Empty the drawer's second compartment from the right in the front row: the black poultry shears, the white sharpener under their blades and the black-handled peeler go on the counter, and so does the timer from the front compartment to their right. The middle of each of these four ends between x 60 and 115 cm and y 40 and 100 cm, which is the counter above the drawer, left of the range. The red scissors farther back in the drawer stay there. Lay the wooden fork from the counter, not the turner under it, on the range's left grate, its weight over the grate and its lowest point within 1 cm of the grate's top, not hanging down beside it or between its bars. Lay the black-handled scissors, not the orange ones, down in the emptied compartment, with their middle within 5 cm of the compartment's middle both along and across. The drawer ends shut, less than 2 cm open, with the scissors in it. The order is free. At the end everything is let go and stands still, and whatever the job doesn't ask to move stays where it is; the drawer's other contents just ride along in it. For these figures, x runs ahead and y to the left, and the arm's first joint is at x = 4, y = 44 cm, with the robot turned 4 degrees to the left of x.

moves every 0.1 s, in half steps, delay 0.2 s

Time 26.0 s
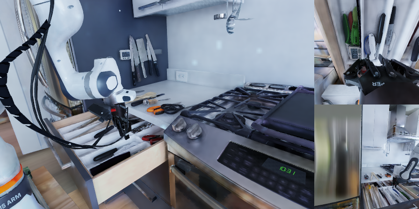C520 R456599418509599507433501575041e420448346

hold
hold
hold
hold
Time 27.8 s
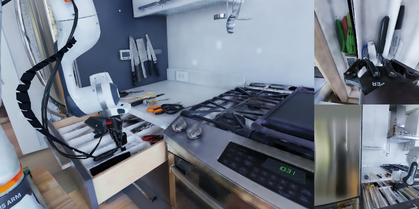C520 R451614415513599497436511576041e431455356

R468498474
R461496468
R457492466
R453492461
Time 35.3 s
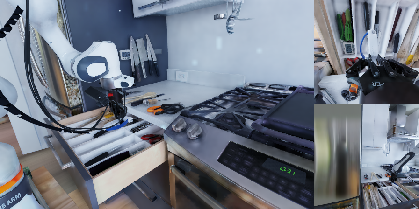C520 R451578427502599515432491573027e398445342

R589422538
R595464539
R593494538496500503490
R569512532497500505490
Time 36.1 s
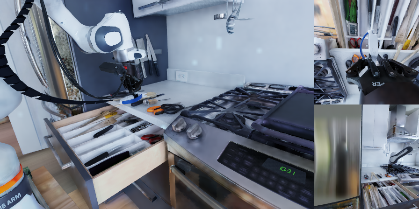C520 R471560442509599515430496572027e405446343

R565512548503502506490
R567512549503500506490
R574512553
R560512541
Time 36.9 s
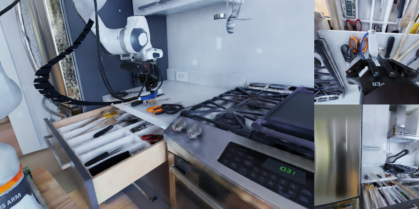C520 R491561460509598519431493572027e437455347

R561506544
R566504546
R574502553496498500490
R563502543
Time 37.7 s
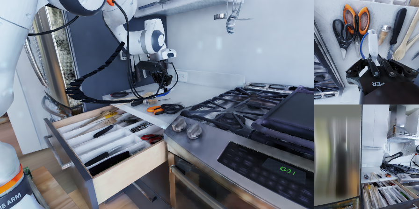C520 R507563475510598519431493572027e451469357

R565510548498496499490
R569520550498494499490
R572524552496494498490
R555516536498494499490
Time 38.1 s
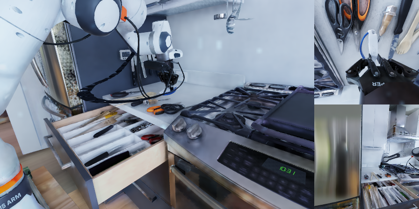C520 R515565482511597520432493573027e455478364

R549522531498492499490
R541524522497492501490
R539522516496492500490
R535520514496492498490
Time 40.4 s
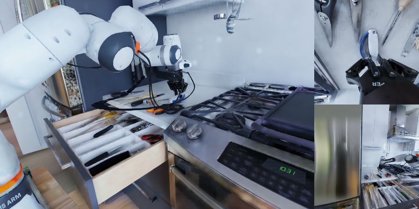C520 R527578491511598519429494571027e459498375

R496496498
R496496500
R496496500
R497496501
R497496501
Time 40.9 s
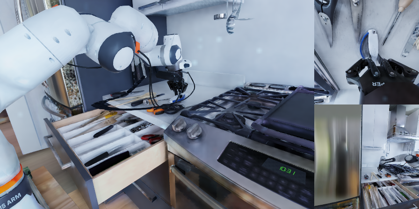C520 R526578491511598519430494571027e459498375

R498496499
R500496500
R500496500500500500514
R500496500500500500513
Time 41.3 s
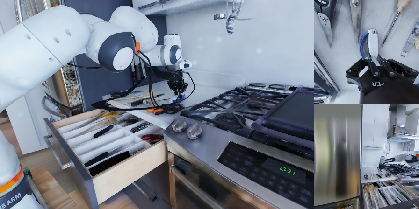C520 R526578491510598519430494571027e459498375

R498496499500500500513
R498498499500500500505
hold
hold
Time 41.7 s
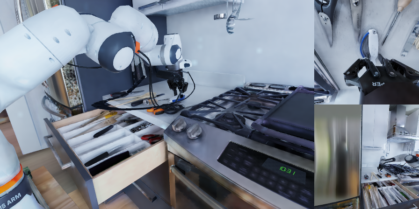C520 R527578491511598519430494571040e459497375

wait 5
R493468492
R491434484
R473414465497500501500
R458406446
R441434428495502502500
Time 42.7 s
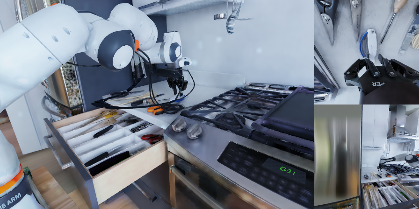C520 R526572491510597520430493571040e459493373

R428466414492502502500
R421494406490504502500
R440508425493504501500
R440510430496506500500
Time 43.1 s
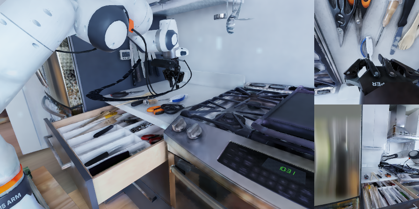C520 R518562483508598517429493570040e456481366

R438508429497506501500
R431506425498506499500
R446502440499506497500e454432459
R445498437499508497500e444432461
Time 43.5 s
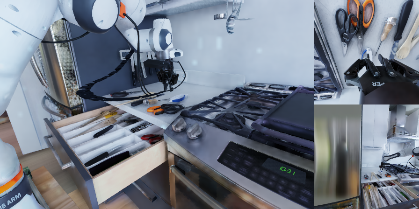C520 R509563474506599513429494570040e453472360

R440496434499508497500
R437496426497508496500
R456496438497506496500
R452496436497506496500
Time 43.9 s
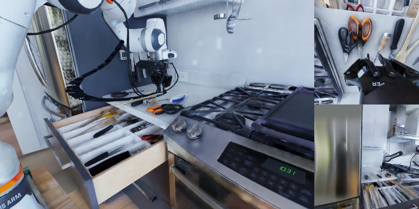C520 R499564464504599511430495571040e446463354

R445496437499506497500
R436498432
R452496445
R452494441500502496500
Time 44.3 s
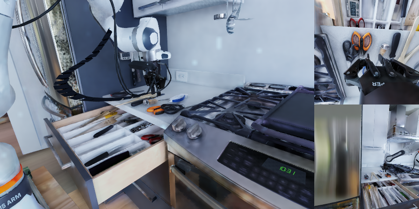C520 R491564457503600508431496573040e440458351

R450494437498502495500
R442494431497502496500
R457494445
R456494443501502494500
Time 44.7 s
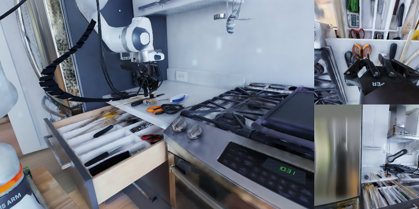C520 R483564449501600506432496574040e431452347

R452494441501502494500
R445496432500502496500
R463494446499502493500
R461498445498502490500
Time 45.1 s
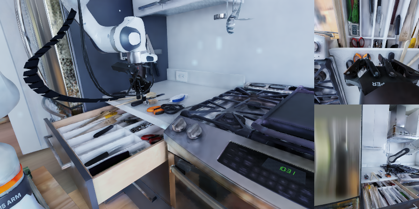C520 R474564441498600504433496574040e420448345

R458506443498502492500
R450512437498500495500
R465508452499500493500
R464516453500500491500
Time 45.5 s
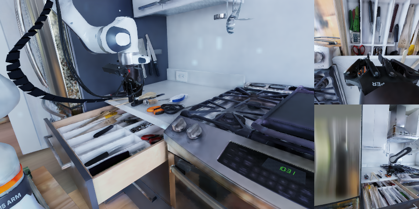C520 R464566431497600501434498575040e407446343

R461524454500500491500
R452534450499500493500
R466526462501500494500
R469534465502500492493
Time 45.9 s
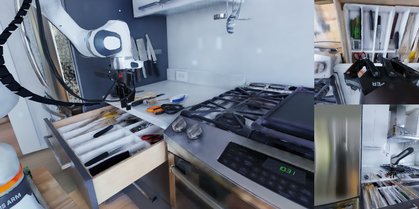C520 R456571424496600498434499575040e399445341

R471542469505500491493
R466556466505500491495
R475544475506500492500e490498488
R476550478506500494494e505498496
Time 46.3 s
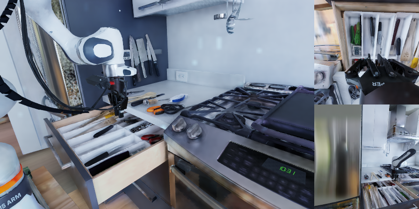C520 R451577419497600497434500575032e395445341

R477558483506500494494
R474566486506502494500
R479558493505502496500
R478556499504502497495
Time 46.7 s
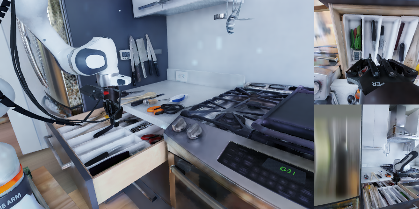C520 R447586413499600498434501575027e396445340

R483550507504500497495
R488548510
R490544510
R493538512
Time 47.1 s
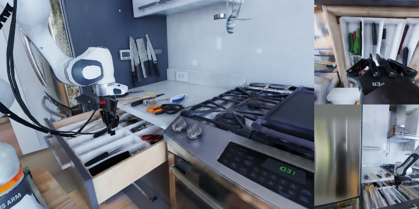C520 R444592410499600497434502575021e399445342

R494532515505502498500
R496526516505502498500
R496524516505502498500
R494522515505500498500
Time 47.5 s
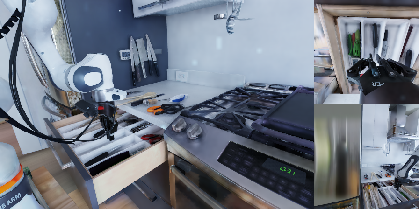C520 R442597409499600497434502575021e405445343

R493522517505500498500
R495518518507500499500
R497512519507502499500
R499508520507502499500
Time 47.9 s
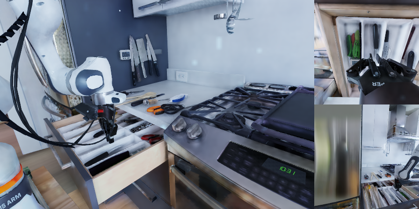C520 R442600409499600497434502575021e409446344

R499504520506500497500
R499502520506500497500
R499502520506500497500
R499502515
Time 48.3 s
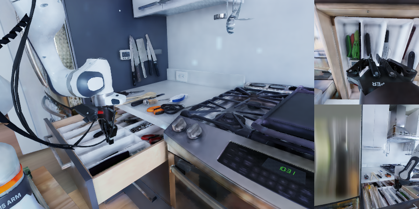C520 R442600409500600497434502575021e411446345

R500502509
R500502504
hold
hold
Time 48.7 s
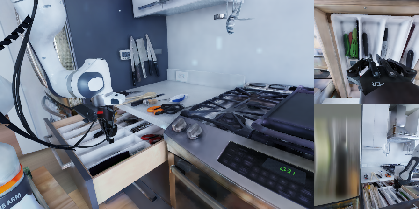C520 R441600411500600500434501575021e412446345

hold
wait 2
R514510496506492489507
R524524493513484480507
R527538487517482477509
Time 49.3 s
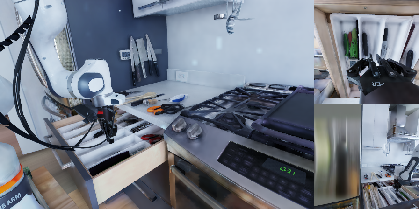C520 R443601412504600501432502573026e414447345

R525550484518482480500e601528515
R516556488514486487500e605534524
R509562491511490492500e600540533
R510552498507494495500e581534532
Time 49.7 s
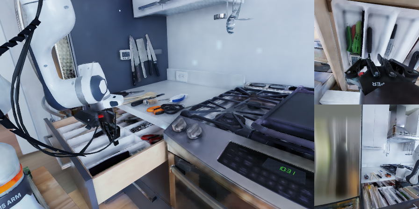C520 R446604409513599508427504568033e421448345

R515550501e573536534
R520546506
R518532514
R515520515
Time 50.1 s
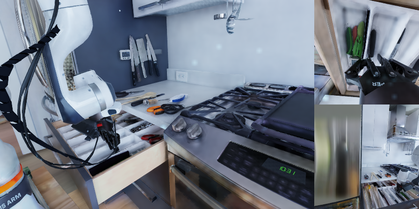C520 R446610407514598510426504567033e429451347

R514512512
R514512512
R514514512
R514516512
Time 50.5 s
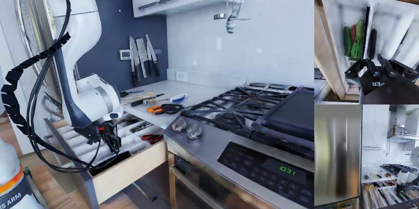C520 R446613408513599511426503567033e433454349

R513520509
R515524510
R516524508
R516520508
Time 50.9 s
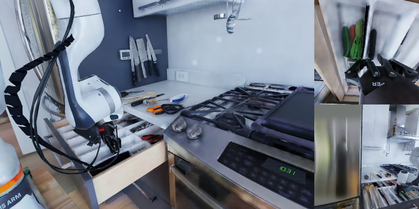C520 R446614408513599511426502567033e436455350

R516514508
R518510509
R518506509497500494500
R519506508497500494500
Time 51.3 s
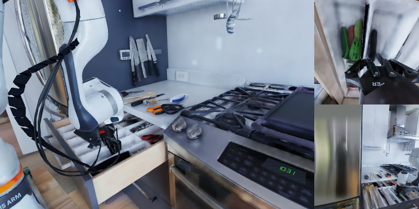C520 R446616408512599511426501567033e437456351

R517504507498500495500
R512504507497500496468
R509504505499500497468
R504502502498500499471
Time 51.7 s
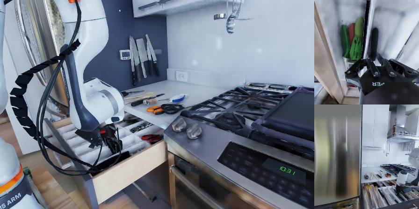C520 R447616409514598511426504567027e437457352

R500502500500500500477
R499502497499500502477
R499502497499500502478
hold
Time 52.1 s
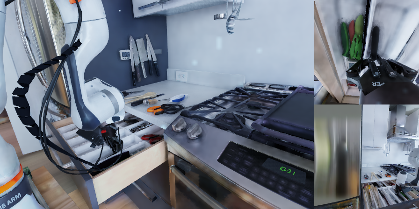C520 R448616409515598510426504567023e437457352

hold
hold
hold
hold
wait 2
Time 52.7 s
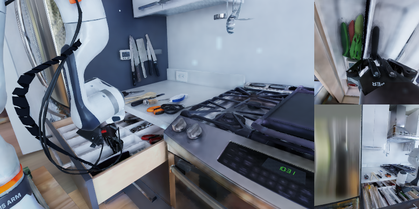C520 R448616409515598510426504567023e437457352

hold
hold
hold
hold
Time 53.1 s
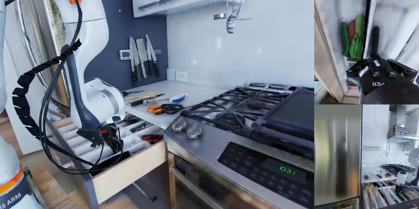C520 R448616409515598510426504567023e437457352

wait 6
R496482498
R495464502
R494434503
R491406504
R497370505504498493490
R504346502505496487490
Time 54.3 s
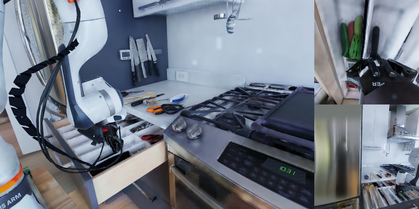C520 R447614410509599508427501568023e433455351

R510324498502496483490e228428394
R511346492502496483490e259444404
R509322496501496485490e260456377
R499344497502496488490e296468385
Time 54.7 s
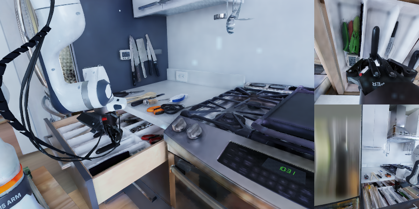C520 R448603413509599509427500569023e418448345

R501326512504494488490e316480373
R496358512506494489490
R506356519504496488490
R527372544502500492490
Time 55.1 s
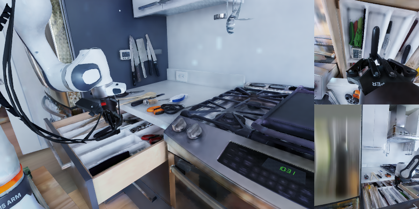C520 R449585414511599509426502568023e400444336

R547376573501502494490
R558402592
R563430595
R567458592499502497490
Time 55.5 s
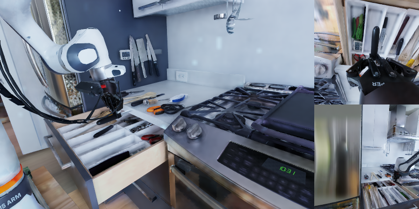C520 R453570421514598511427502568023e393444330

R548478571
R546486576497504496490
R545486581497506496490
R550482593498506495490
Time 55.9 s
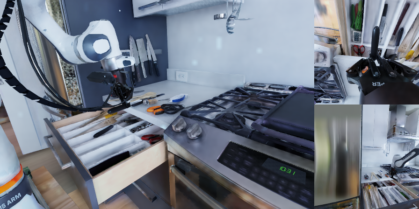C520 R462567430513598512427502568023e400444336

R540480578497506496490
R544480583497506496490
R547478586498506495490
R553476596500506496490
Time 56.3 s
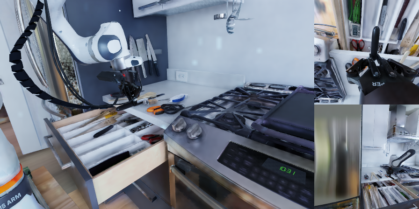C520 R469568439513598511428502569023e410446343

R541476581500504496490
R544476583500504496490
R549474587498506495490
R554472594499506493490
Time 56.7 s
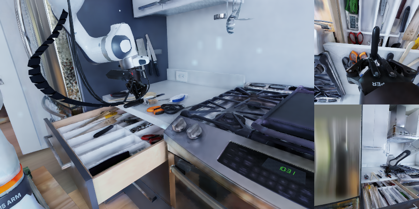C520 R476568449513598511428502570023e420449349

R543470582501506494490
R545472585501506494490
R547472591501506494490
R554470599499506493490
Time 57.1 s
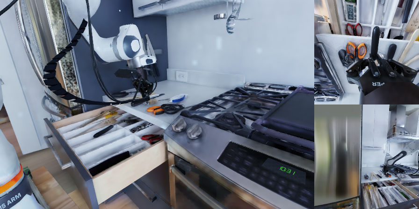C520 R483569458514598511429502571023e428454354

R541468585499506493490
R546468588499506493490
R549468592499506493490
R556464600500506491490
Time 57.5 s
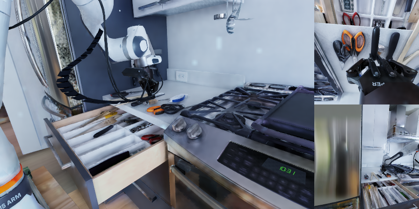C520 R490570468514599511430502571023e436460361

R544462587502506492490
R547464591502506492490
R550462594502508492490
R556460603500508491490
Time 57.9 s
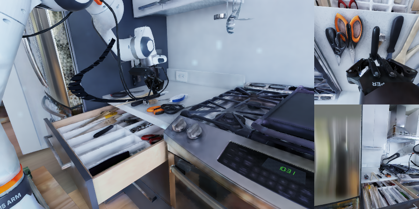C520 R496570476514598511430502572023e440467367

R546458588502506492490
R549464592502506492490
R554470594503506490490
R559470597503506490490
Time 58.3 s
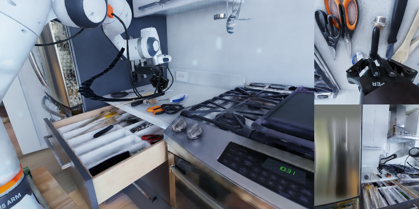C520 R503571486514598510432502573023e445478375

R548468584503506490490
R540480573502504492490
R535486562502502492490
R532486555502502492490
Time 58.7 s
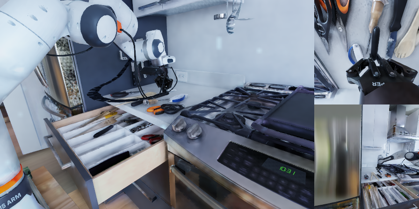C520 R509575495515598510433502574023e447488381

R530482550502502492490
R526476545503502490490
R519466537503502490490
R512472529502502492490
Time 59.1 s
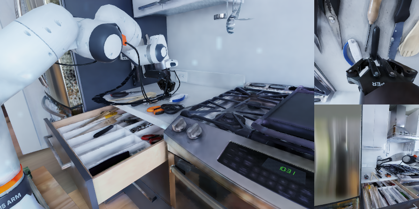C520 R512578498515598510433502574023e448496385

R507478524502502492490
R505484521502502492490
R504490518501502494490
R502496517499502493490
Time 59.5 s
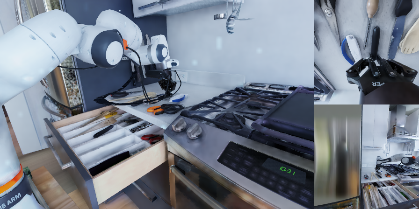C520 R514578500515598511433502574023e448499387

R502496517499502493490
R503496515499502493490
R501496514499502493490
R501496514501502494490
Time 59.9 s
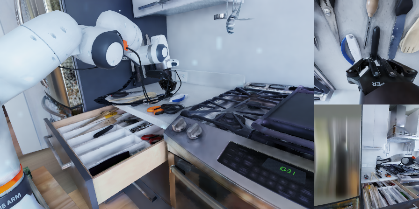C520 R514578500515598511433502575023e448500387

R501496514501502494490
R501496514501502494490
R501496514501502494490
R501496514501502494490
R501496514501502494490
R501496514501502494490
R501496514501502494490
R501496514501502494490
R501496514501502494490
R501496514501502494490
R501496514501502494514
R501496514501502494512
R501496514501502494512
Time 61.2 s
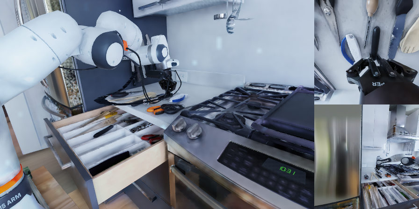C520 R514579500515598511433502575023e448500387

R500488516502502492500
R499488515501502494500
R499488515501502494500
R499488515503502495500
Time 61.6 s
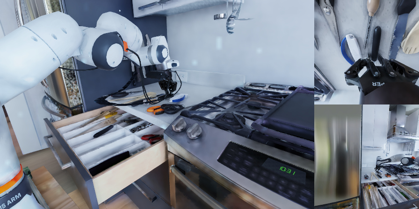C520 R514580500516598510433503574035e448501387

R499488515
R499488515
R499488515
R499488515
R499454515
R497422514
R486400488502502496500
R471380460498502499500
R458392430497502501511
